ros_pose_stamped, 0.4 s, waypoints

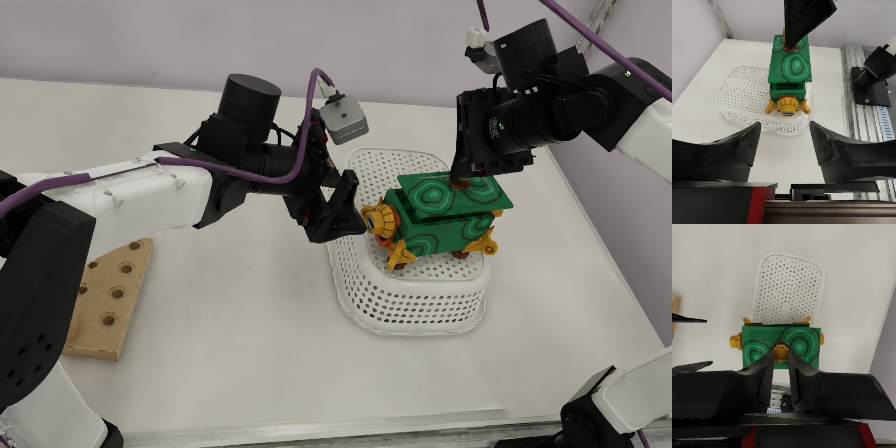R 298 -158 253, 66 10 -74, 17 -99 1, 22. L 277 -9 210, 19 -95 -26, -98 -20 0, 79. Camera -249 190 731, 66 -24 -71, -15 -97 19
right_pose: {position: {x: 0.2981, y: -0.1585, z: 0.2529}, orientation: {x: -0.931, y: -0.080, z: -0.356, w: 0.023}}
right_gripper: {position: 0.0218}
left_pose: {position: {x: 0.2769, y: -0.0093, z: 0.2100}, orientation: {x: 0.616, y: -0.501, z: 0.470, w: 0.385}}
left_gripper: {position: 0.0789}

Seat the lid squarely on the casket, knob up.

right_pose: {position: {x: 0.3061, y: -0.1481, z: 0.2523}, orientation: {x: -0.922, y: -0.089, z: -0.375, w: 0.037}}
right_gripper: {position: 0.0000}
left_gripper: {position: 0.0794}
